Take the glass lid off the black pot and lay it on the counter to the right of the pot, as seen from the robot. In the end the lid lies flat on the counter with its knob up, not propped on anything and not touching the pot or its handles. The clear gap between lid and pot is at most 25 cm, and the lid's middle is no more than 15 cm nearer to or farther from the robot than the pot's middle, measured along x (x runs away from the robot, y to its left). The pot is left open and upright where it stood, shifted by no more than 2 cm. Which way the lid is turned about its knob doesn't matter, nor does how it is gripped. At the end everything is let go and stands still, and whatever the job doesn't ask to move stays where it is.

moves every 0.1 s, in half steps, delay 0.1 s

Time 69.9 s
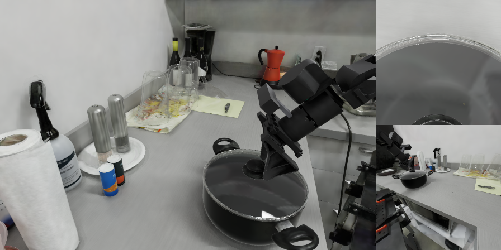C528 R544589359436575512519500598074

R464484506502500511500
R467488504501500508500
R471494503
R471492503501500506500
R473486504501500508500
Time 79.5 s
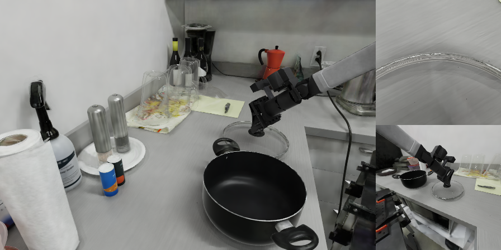C528 R565613440455572553576500565042

R503514492
R503510494
R503508496
R503508496
R503508496
R503508496
R503508496
R503508496
R503508496
R503508496
R503508496
R503508496
R503506496
R503506496
R503506496
R502506498
R502506498
R500506498
R500506498498500500527
R502506498500500500527
R500506498500500500526
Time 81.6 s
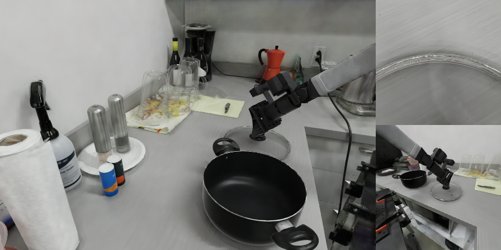C528 R565614439456573553577500564062

R500500498500498500506
R500494500
R500494500
R500494500
R500494500
R505472495
R510448488
R520416477
R523386473505498505500
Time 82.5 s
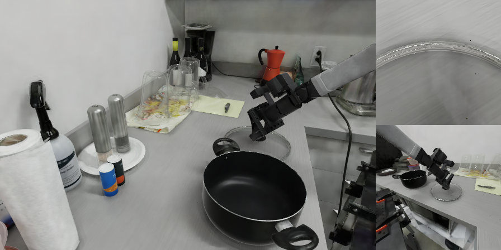C528 R568614436459577549577500564069

R520362477511498508500
R520356475512498510500
R520384475511498508500
R520412477509498508500
R513446486505498505500
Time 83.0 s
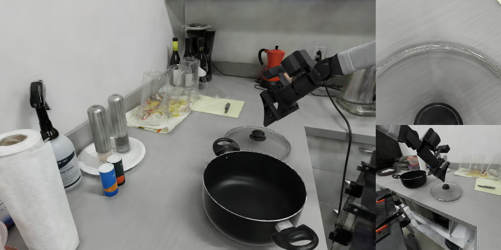C528 R572595430457574551577500564069

R508466491
R502474498
R500474500506498503500
R500474500506498503500
R500474500506498503500
R500474500506498503500
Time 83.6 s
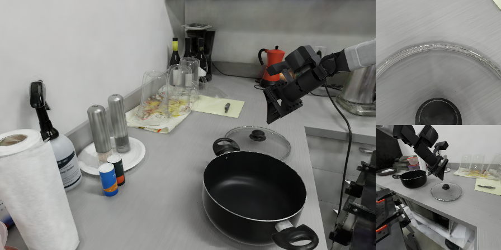C528 R574592429457574551577500564069

R500480500
R500490500
hold
hold
hold
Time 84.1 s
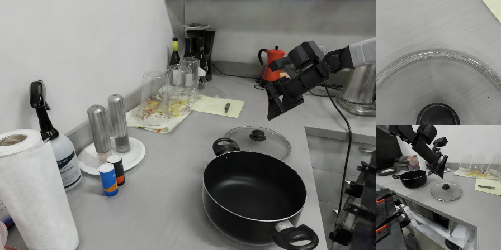C528 R574589429456572553576500565069

hold
hold
hold
hold
hold
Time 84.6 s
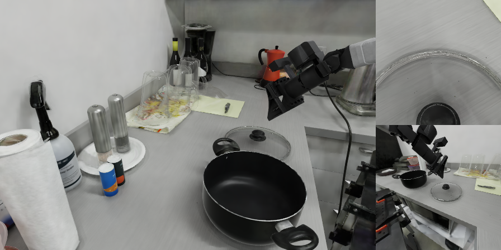C528 R574589429456572553576500565069

hold
hold
hold
hold
hold
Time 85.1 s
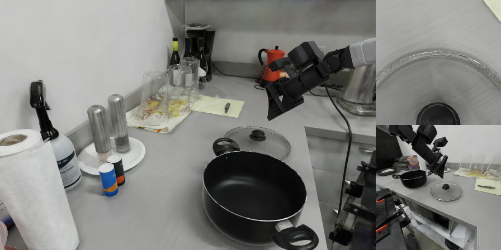C528 R574589429456572553576500565069

done
